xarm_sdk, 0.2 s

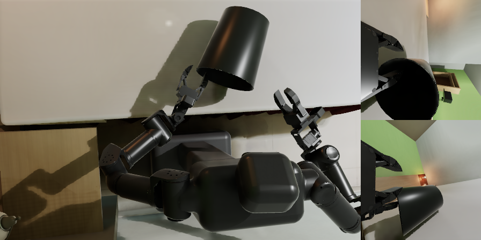R 305 -251 882, 86 50 3, -11 25 -96, 51. L 415 48 729, 85 -50 -16, -50 -87 1, 62. Camera 314 363 2147, -7 -16 -99, -5 -99 16
right.set_servo_cartesian([304.5, -251.1, 881.8, -88.1, 15.9, -59.2])
right.set_gripper_position(463)
left.set_servo_cartesian([414.8, 47.9, 728.7, 176.2, -80.9, -26.3])
left.set_gripper_position(561)

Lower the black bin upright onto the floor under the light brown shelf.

right.set_servo_cartesian([304.6, -251.1, 881.7, -88.2, 15.9, -59.2])
right.set_gripper_position(466)
left.set_servo_cartesian([437.7, 38.5, 726.7, 176.6, -80.8, -27.2])
left.set_gripper_position(551)
